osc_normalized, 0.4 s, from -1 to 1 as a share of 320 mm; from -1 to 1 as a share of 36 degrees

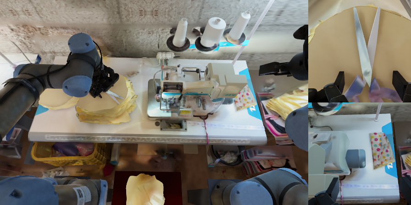R 374 -407 386, 46 0 -89, -1 -100 0, 87. L 442 210 137, 3 -3 -100, -81 59 -4, 72. Camera 12 -15 866, 45 0 -89, 2 -100 1

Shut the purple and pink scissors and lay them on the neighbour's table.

[0.000, 0.000, 0.000, 0.000, 0.000, 0.000, -1.00, 0.002, 0.000, -0.011, 0.000, 0.000, 0.000, -0.64]
